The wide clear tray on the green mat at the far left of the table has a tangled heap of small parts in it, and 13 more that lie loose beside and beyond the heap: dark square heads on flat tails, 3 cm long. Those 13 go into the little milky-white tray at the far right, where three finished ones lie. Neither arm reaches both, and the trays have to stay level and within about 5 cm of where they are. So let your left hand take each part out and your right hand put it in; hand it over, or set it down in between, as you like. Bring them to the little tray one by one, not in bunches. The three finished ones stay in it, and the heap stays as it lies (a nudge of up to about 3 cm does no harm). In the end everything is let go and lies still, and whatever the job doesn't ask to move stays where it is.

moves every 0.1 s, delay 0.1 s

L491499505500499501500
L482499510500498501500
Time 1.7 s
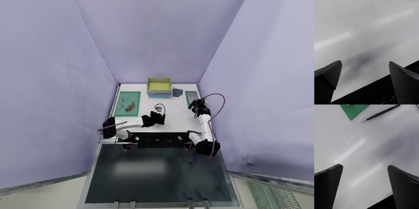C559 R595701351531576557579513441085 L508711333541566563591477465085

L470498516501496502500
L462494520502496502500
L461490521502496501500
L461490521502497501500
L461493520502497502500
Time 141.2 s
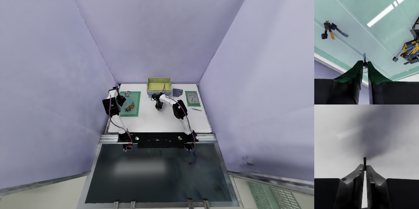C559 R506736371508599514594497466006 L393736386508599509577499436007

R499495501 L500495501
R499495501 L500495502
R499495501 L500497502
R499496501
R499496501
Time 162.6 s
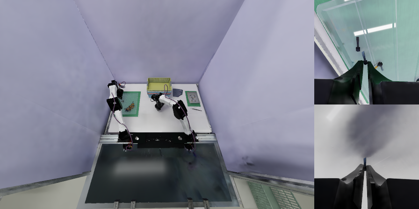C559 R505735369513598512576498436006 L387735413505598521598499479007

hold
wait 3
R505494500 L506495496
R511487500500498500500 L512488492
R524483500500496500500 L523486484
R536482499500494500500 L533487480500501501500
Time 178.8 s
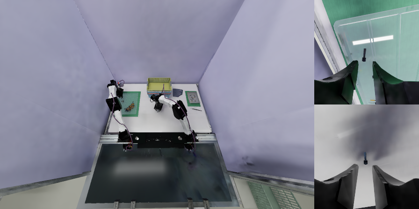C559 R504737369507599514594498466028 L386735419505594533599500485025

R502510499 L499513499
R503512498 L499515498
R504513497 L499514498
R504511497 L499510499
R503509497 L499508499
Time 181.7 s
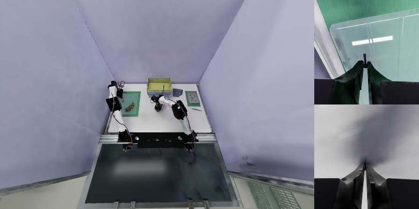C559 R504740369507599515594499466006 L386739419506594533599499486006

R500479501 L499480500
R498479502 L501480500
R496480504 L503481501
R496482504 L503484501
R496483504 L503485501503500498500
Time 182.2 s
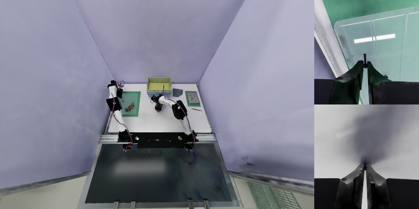C559 R505739367509599513594496466006 L385738419503595531599501486006

R495484505 L503485503503500498500
R495484505502500502500 L503485503503500498500
R496485505502500502500 L503485503503500498500
R498489503 L503489503503500498500
R500495500 L503492502
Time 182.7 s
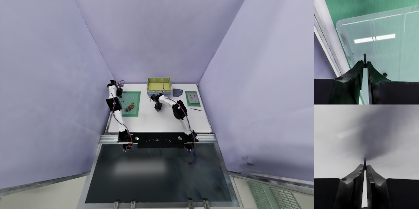C559 R504736369507599515594498466006 L385736419503595531599501486006

R501497499 L503493501
R500497500 L502493501
R500498501 L501493501
L500493501
L500494501
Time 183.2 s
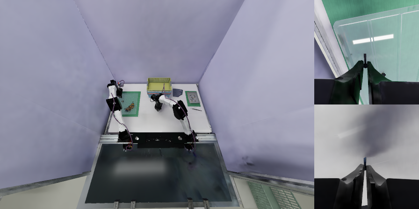C559 R504735368507599515594498466006 L386736419505595532599499485006

L500494501
L500494501
L500496500
hold
L500502499
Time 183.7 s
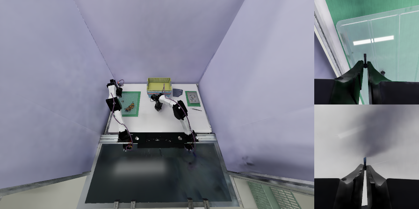C559 R504735369507599515594498466006 L386733419505594533599500485006

L500505499
L500505499
L500504500
L499503501
L499502501
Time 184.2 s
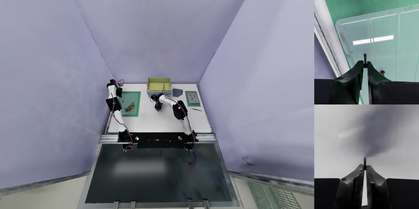C559 R504735369507599515594498466006 L386733419505594533599500486006

L499502501
L499502501
L499502501
R506494500 L505496497
R513487500501499500500 L511490493
R526483500 L522487485
R537481499502498499500 L529480481502501501500
R544485500502498498500 L536476483504502502500
R545491502503497498500 L539477487506503503500
R545497504503496498500 L539484488506503503500
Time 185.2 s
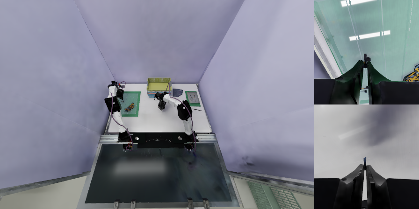C559 R515728369507598516593499464006 L394731409507595529599497485006

R544499505503495498500 L537492485504502502500
R542498508503495498500 L536496483503501502500
R542498510504494498500 L536495484503501502500
R542499511504494498500 L538495484503501503500
R543500510503494498500 L538494485503501503500
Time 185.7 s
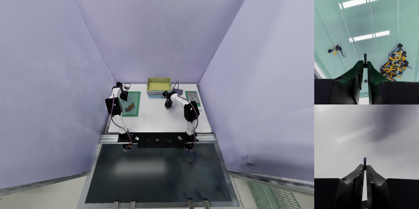C559 R533726371508598519594499465006 L409728401508595530598498482006

R542501512503494498500 L539495484503501502500
R541501513503494498500 L538497483
R540502514503494498500 L538498482
R540502515503494499500 L538498482502500502500
R539502516503494499500 L539499483
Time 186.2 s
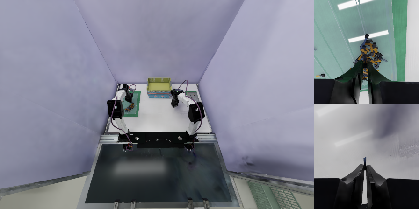C559 R551724376509597523594499466006 L424727393508595531598498479006

R538502517503493499500 L539499483
R535502518503493500500 L539500483501500502500
R534501520503493500500 L539500483
R532501522503493501500 L539501484
R531501525503493501500 L539501484501499502500
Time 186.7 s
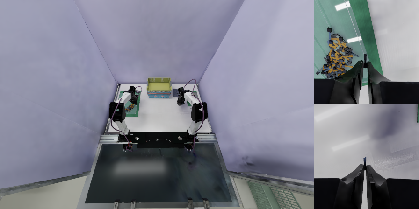C559 R568724382511596526594498467006 L441726386509595531597498476006

R530500530504493501500 L539501484501499502500
R530502534504493501500 L539501485501499502500
R529507534502493501500 L539501486502499502500
R529509534501493501500 L539502486
R529509534502493501500 L539502486501499502500
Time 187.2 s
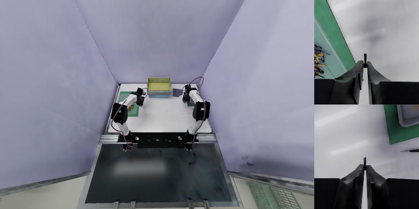C559 R583721390512594531595498469006 L457726380510594531596499473006

R529509534502493501500 L539501488
R529509534502493501500 L539501489501499502500
R529510535502493501500 L540501492
R528512534501493502500 L541502494501499502500
R527513533501493502500 L542505495
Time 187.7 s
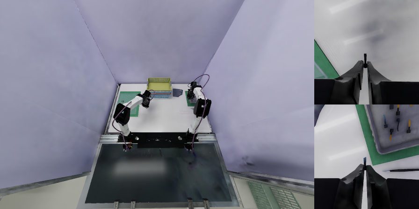C559 R598720402513593536596498471006 L474725374512594532596498471006

R527514532500493502500 L540509493499499504500
R526515532500494502500 L540510493499499504500
R524516530499494502500 L537510494499499504500
R521517528499494502500 L534510495499498504500
R517519524499494503500 L529510497499498505500
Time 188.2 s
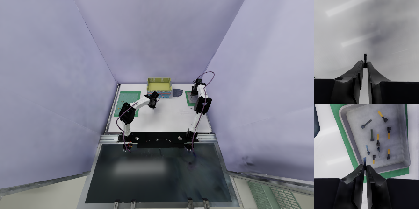C559 R611720415513591540596498473006 L492726372514594533595497469006

R513520520498494503500 L524511497499498505500
R510520516498495503500 L519512497499499505500
R507521514498495503500 L515513497500499505500
R504521511498496503500 L512513498500499505500
R503521510498496503500 L510513498500499505500
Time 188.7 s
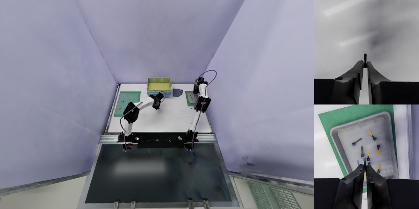C559 R619721422513590542597498475006 L501728371513594532595497469006

R502521509498496503500 L508513499500500504500
R501522509498496503500 L506513499500500504500
R500523508498496504500 L506513500500500504500
R499524507498497504500 L506514500501500504500
R498525506498497504500 L506515501501500504500
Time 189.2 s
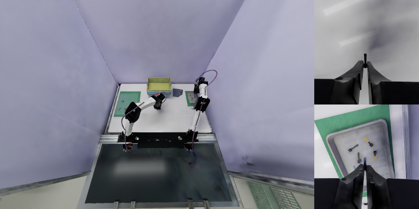C559 R622723425512590542597498476006 L504730370513594531595498469006

R497525505498497503500 L505515501501500504500
R496522505499497503500 L504514503502500503500
R496520505499497503500 L503511503502500503500
R496519505500497503500 L503509503502500503500
R495519505500497503500 L502509502502500503500
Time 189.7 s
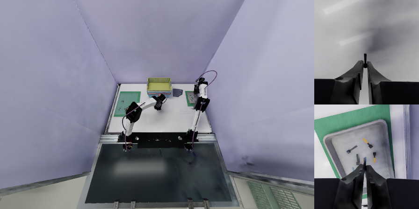C559 R622725424512590541597498477006 L505732369512594531595498469006

R495519505499497503500 L502509502502500503500
R496515506500497503500 L502509502502500503500
R497513506501498502500 L501509501501500503500
R498511505 L500506501
R499506504 L500502502
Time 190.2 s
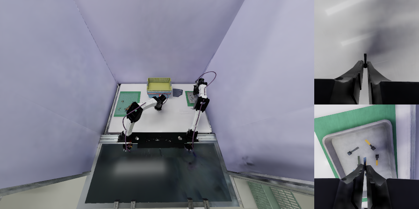C559 R621729425509591541598500478006 L505734369510594532595500469006

R499503501 L500498502
R499503499 L501497502
R499503498 L501497501
R499503498 L501497501
R499502498
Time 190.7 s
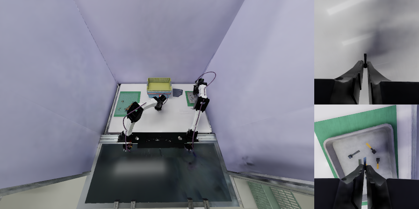C559 R621729426509590542598500479006 L505734370509594532595501469006

R499502498
R499502498
R500502498
R500501498
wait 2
R499508498 L500504499
R499515498 L500509499
